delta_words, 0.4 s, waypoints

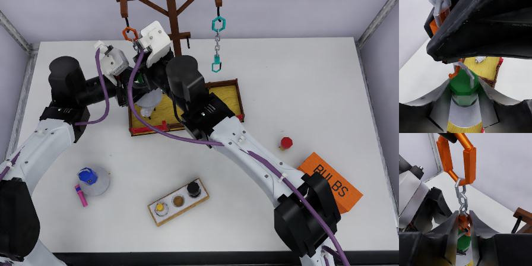R -148 602 427, -67 5 74, 74 0 68, 16. L -149 690 419, 87 16 47, 48 2 -88, 36. Camera 899, -2 93 37, 100 2 0

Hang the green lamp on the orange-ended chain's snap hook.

R left 3 down 5 ccw 1 close 16 L left 6 down 12 away 5 tipnear 2 ccw 2 close 36
